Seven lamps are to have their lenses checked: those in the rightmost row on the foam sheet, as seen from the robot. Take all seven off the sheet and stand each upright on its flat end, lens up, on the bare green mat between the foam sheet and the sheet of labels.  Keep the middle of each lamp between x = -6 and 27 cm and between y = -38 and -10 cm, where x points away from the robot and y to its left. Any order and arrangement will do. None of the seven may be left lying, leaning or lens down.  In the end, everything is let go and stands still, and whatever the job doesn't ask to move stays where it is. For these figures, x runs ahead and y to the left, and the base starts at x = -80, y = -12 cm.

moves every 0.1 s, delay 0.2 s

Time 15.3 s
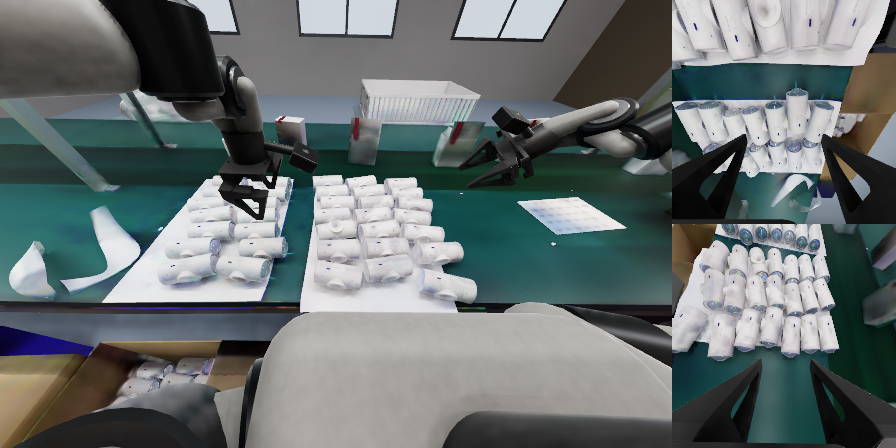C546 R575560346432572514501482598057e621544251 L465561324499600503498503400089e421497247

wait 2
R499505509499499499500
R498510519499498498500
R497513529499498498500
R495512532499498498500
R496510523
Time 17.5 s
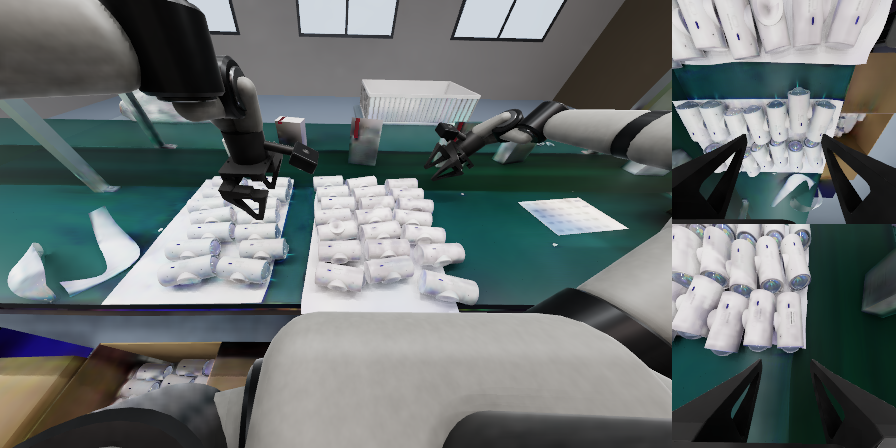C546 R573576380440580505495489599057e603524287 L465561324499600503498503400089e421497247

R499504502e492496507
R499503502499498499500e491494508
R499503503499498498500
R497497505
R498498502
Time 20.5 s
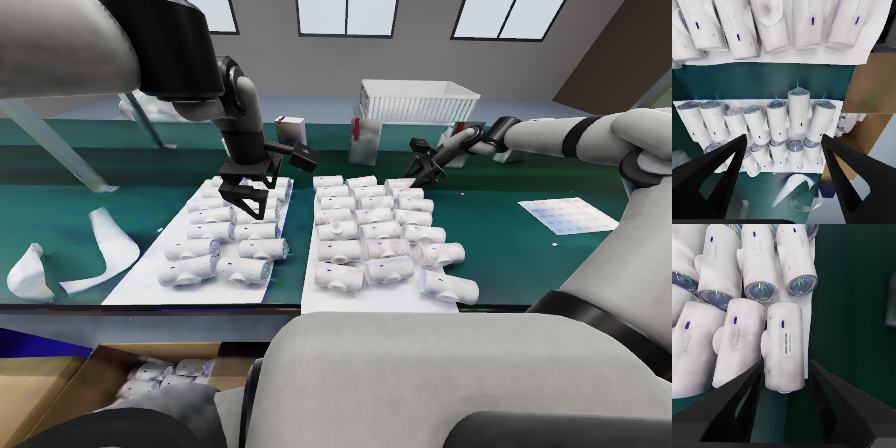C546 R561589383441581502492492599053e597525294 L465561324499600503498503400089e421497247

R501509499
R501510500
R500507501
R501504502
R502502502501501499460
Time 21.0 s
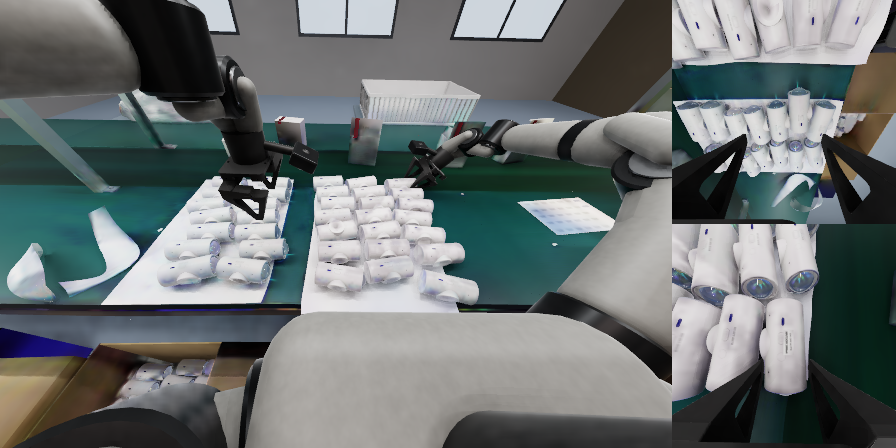C546 R561591382441581501492493599053e596526295 L465561324499600503498503400089e421497247

R502501502501501499460e498496501
R501501502501501500460
R502502501501501499460
R502500501501501499460
R501495500
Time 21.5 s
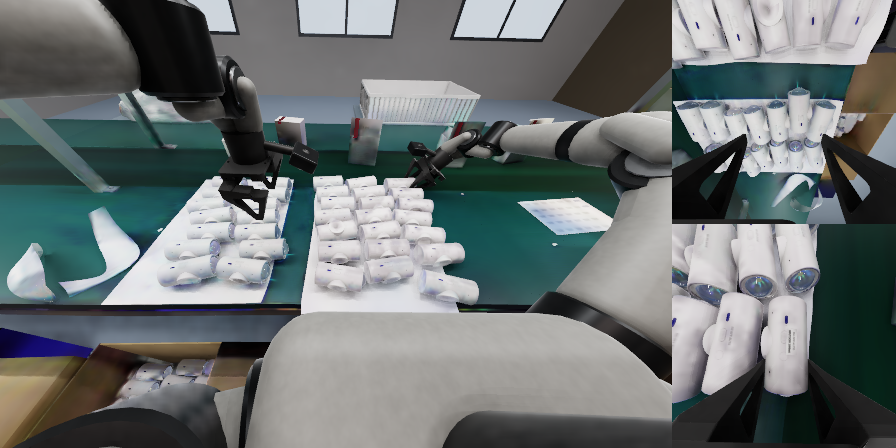C546 R561591383441581502492492599047e596525295 L465561324499600503498503400089e421497247

R501490500
R503476500
R507464501
R505471502
R502485502
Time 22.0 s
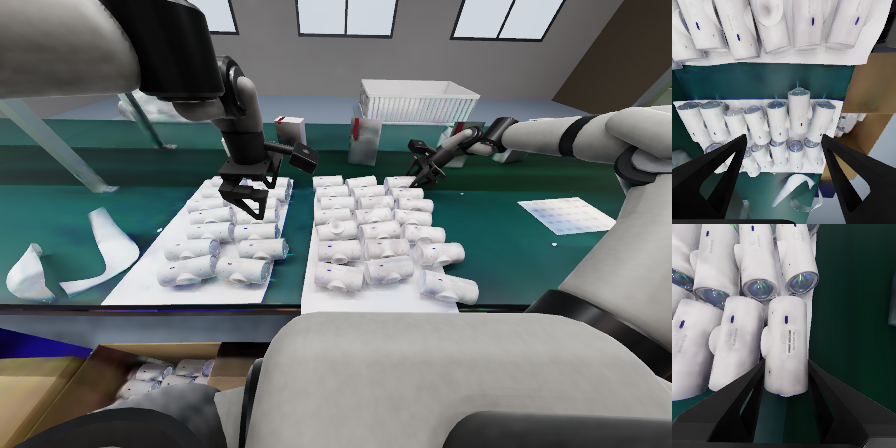C546 R562584382442581502491492599047e596523294 L465561324499600503498503400089e421497247

R501496500
R501498499
R501498499
R501499499
hold
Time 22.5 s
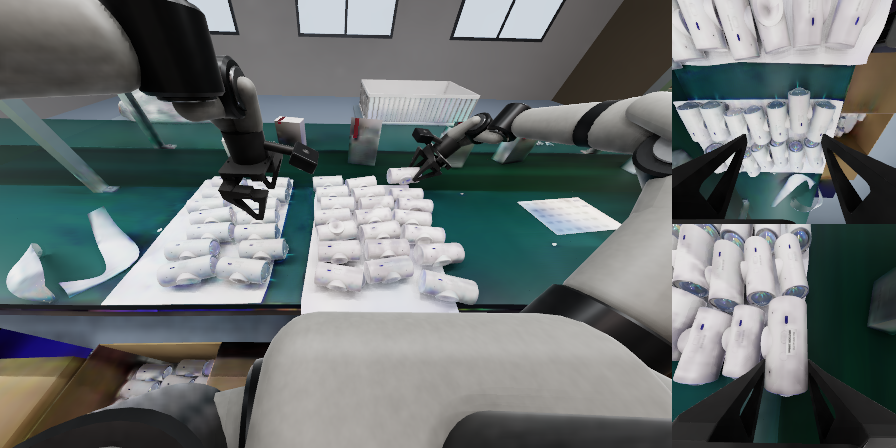C546 R562582383442581502492491599047e596521293 L465561324499600503498503400089e421497247

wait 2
R506493499503497496490
R512487498506494492490
R519479498510491489490
R522474497513489487490
R527475496513489487490
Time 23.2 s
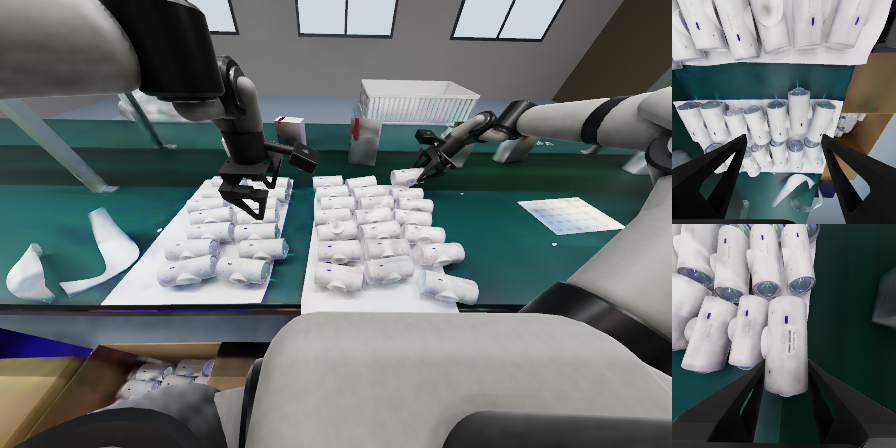C546 R567580381449586503484487598047e598518291 L465561324499600503498503400089e421497247

R530477496513490488490
R520485499509495493490
R519486498509494493490e511499487
R527487496511491489490e513499484
R519488498508494493490
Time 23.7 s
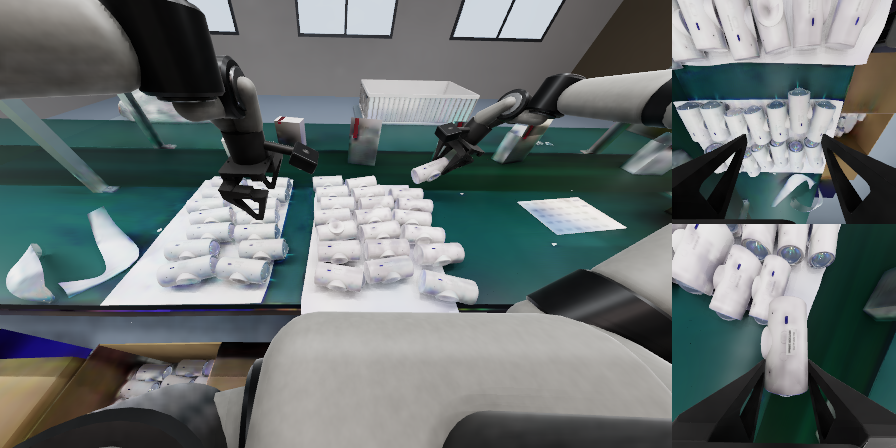C546 R580573378467594510467478592047e602513284 L465561324499600503498503400089e421497247

R519485499509494493490
R528489496511490489490
R521490498508493492490
R521491498508494493490
R528491496511491489490
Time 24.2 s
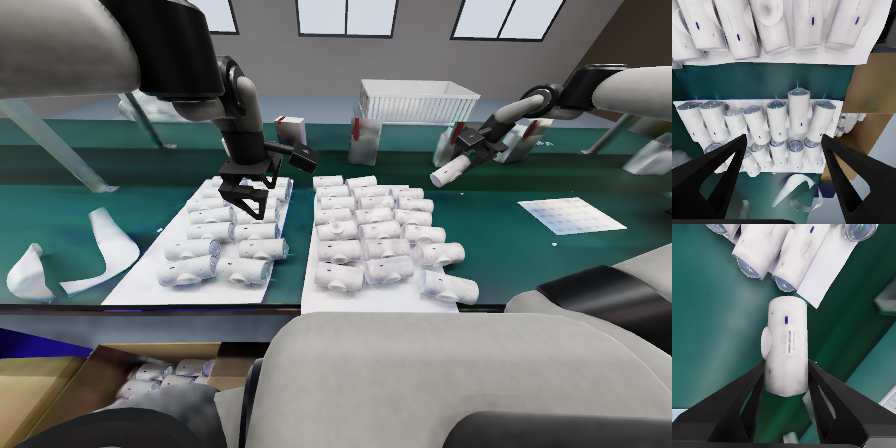C546 R593569375481596520452473584047e607513277 L465561324499600503498503400089e421497247

R520490498509494493490
R521493497509494493490
R527496495511490489490
R519494497508493493490
R519496498508494493490e511518487
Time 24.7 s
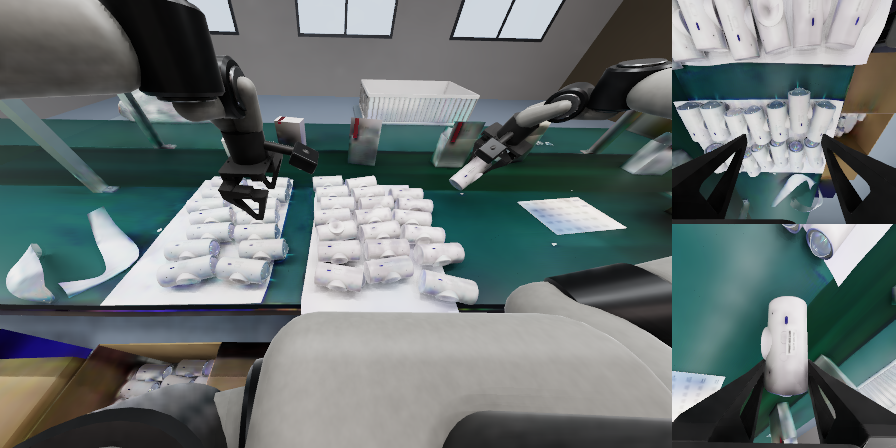C546 R606569372496595531436473572047e613517270 L465561324499600503498503400089e421497247

R525498496511490489490e514525483
R528503494512490489490
R526509493511490488490
R520506496512489488490
R519507496511489488490
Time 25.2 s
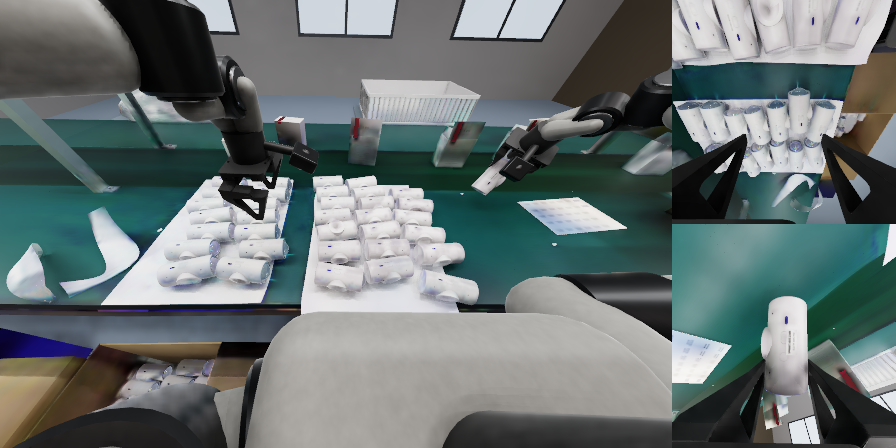C546 R621570369510587548420478556047e619529260 L465561324499600503498503400089e421497247

R516510496511489488490
R512513496510490489490
R506511497505493493490
R504509498505494493490
R503505500508492491490
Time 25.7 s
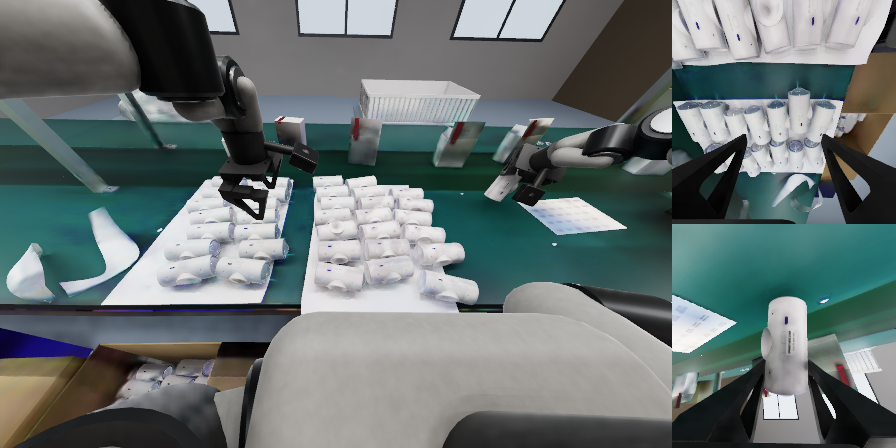C546 R629575367518576563409488540047e622543253 L465561324499600503498503400089e421497247

R503505499507493492490
R504509498506494493490
R501505500507494493490
R500502501507494493490
R501502500505495494490
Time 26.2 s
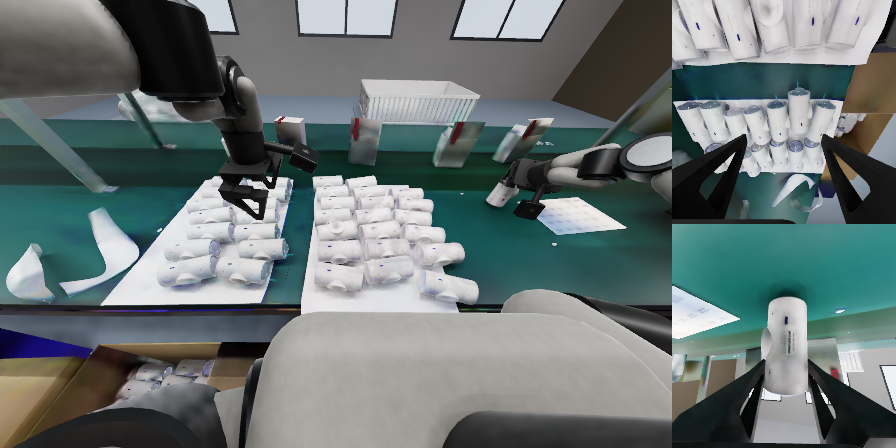C546 R630577367520566572405497530047e622549248 L465561324499600503498503400089e421497247

R501502500504496496490
R500502501504496496490
R499500501503497497490
hold
hold
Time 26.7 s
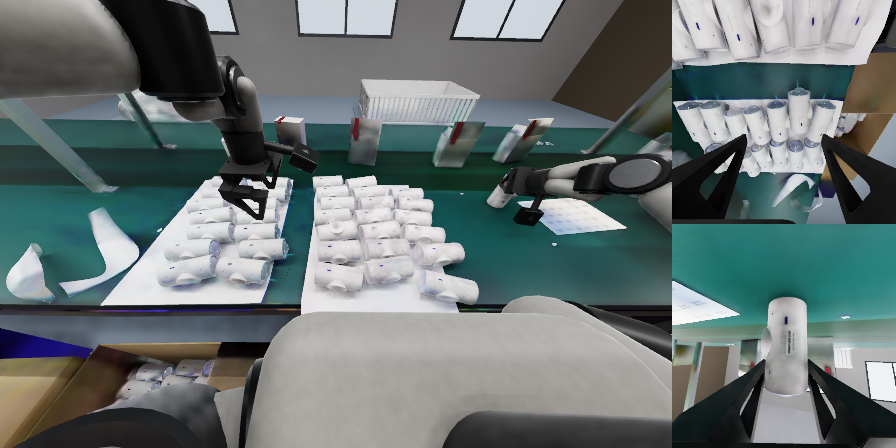C546 R631579367521559578403503524047e621553245 L465561324499600503498503400089e421497247

hold
R499500500500499500521
R499500500500500500521
R499500500500500500519
hold
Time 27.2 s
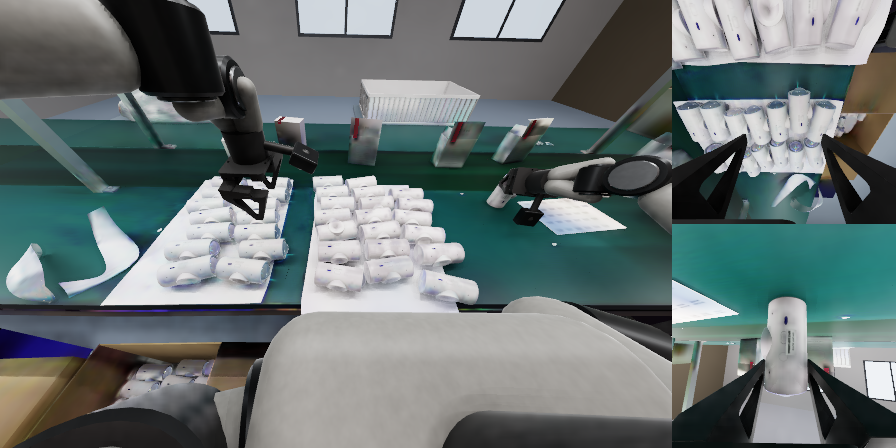C546 R631579367520559578403503523064e621553245 L465561324499600503498503400089e421497247

hold
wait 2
R499495495498502502500
R497491490496504505500
R494487486493507509500
R491482485492509511500
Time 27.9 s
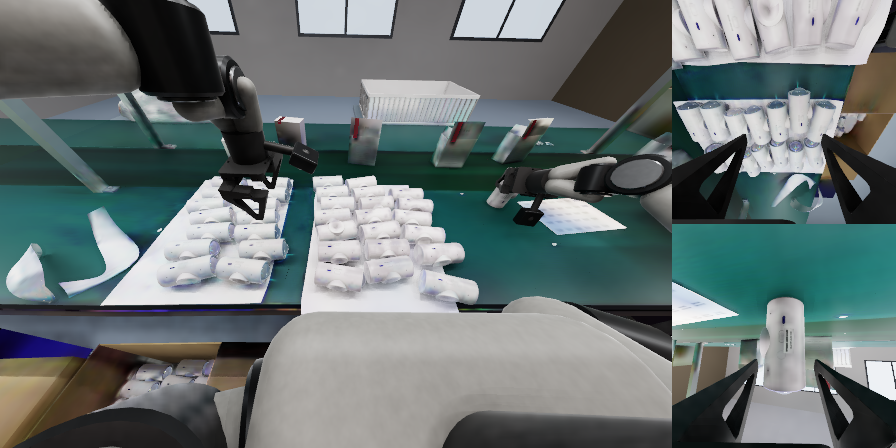C546 R630579365520563575403500526067e621553245 L465561324499600503498503400089e421497247

R486478487491510511500
R483479488491510511500
R477483491491509511500
R476486494490510511500
R474489499490510511491
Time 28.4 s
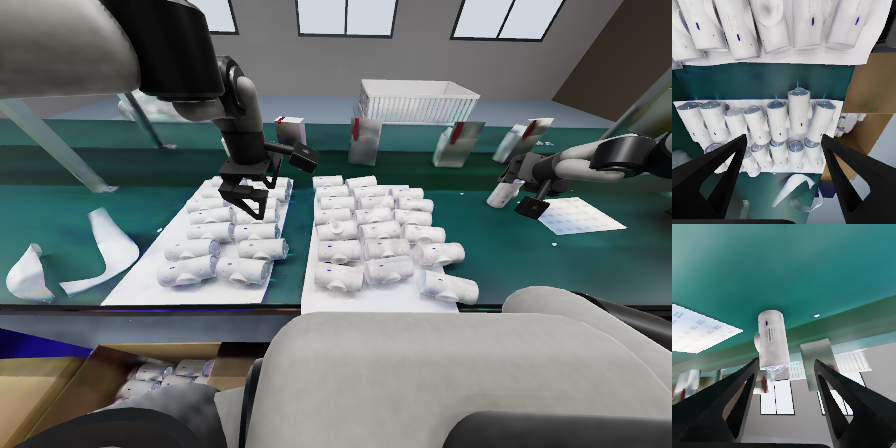C546 R620572357516578560411484543067e621550247 L465561324499600503498503400089e421497247

R472492502490510510491
R471496503490510510495
R469497504491509511500
R470499505490508511500
R470500506490509511500
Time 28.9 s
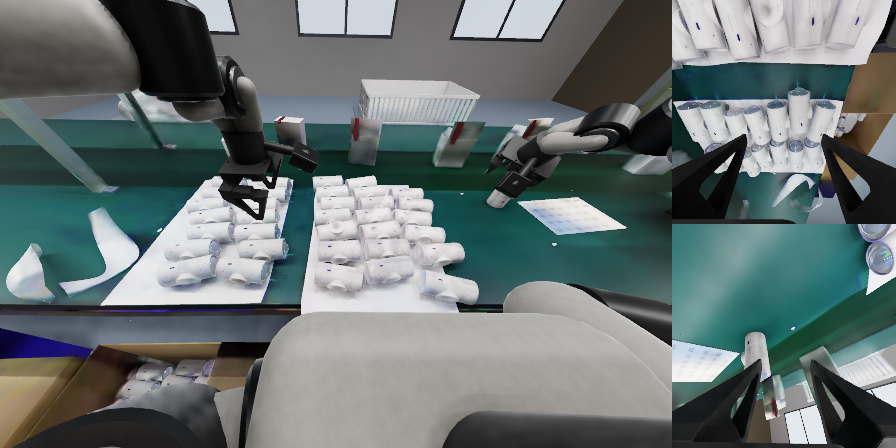C546 R605568359506589544426474563058e621541253 L465561324499600503498503400089e421497247

R471500507490509510500
R472500508490509510500
R474502509490509511500
R476501510491510511500
R479503509491510511500
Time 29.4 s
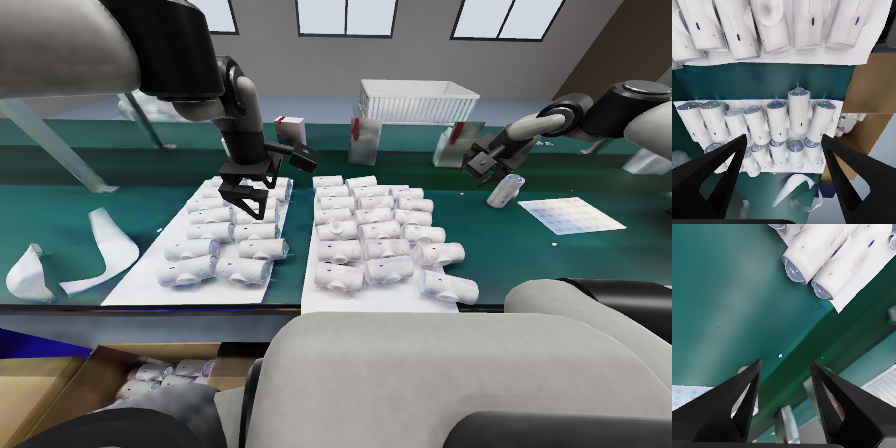C546 R590571362491596526444473579058e619528262 L465561324499600503498503400089e421497247

R480505509491510511500
R483508508490510511500
R484511506489510511500
R486510506490510512500
R489509505491510511500
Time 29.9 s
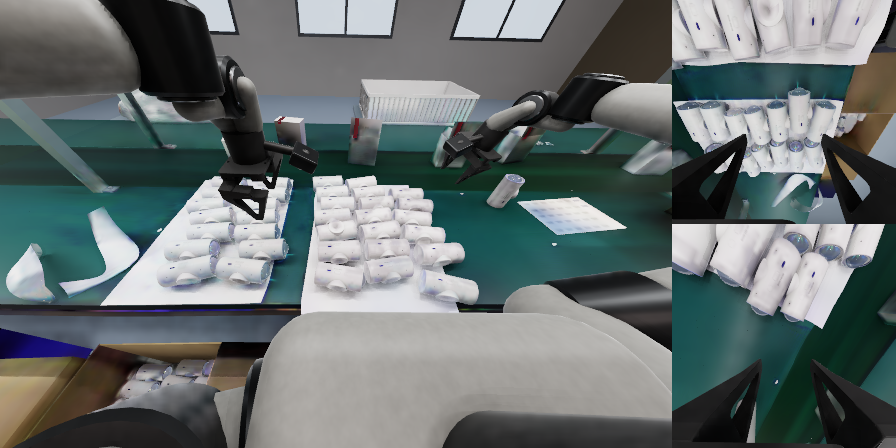C546 R578572366472595512467479592058e613519271 L465561324499600503498503400089e421497247

R495506504494507507500
R495505503495506506500
R495504503494507508500
R496505503494506507500
R498506502493507507500
